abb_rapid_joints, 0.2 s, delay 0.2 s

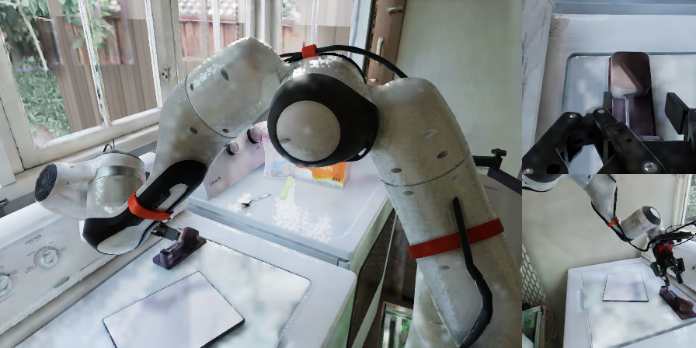R joints 10 29 -5 -98 -42 108 -55, 619 -106 88, -13 -69 -71, -98 18 1, 55. Camera 130 475 606, 34 -83 -44, -93 -38 0
MoveAbsJ [9.9,29.3,-5.5,-98.3,-41.6,107.6,-55.2], vmax, fine, tool0;
g_MoveTo 54.6;

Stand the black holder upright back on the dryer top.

MoveAbsJ [8.1,30.8,-7.1,-101.9,-43.7,113.3,-53.1], vmax, fine, tool0;
g_MoveTo 78.0;
